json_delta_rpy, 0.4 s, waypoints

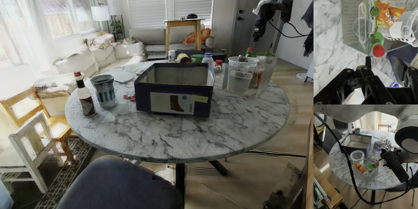R 448 -422 201, 3 63 -78, 4 78 63, 42. Camera 245 569 339, 59 -64 -49, -76 -65 -6

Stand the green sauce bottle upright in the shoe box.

{"arm": {"position": {"x": 2.8, "y": 42.1, "z": -47.3}, "rotation": {"roll": 0.3, "pitch": -0.1, "yaw": 0.2}, "grip": 0.47}}
